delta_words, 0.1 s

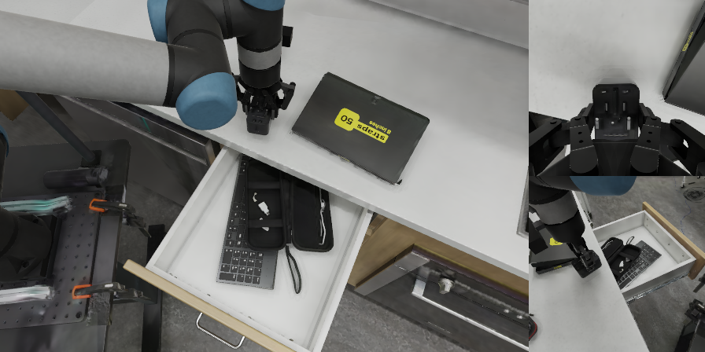R -10 581 454, 0 100 1, 98 0 -21, 46. Camera 653, 0 89 45, 100 0 0

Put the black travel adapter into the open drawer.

R left 22 down 21 near 123 ccw 1 close 15
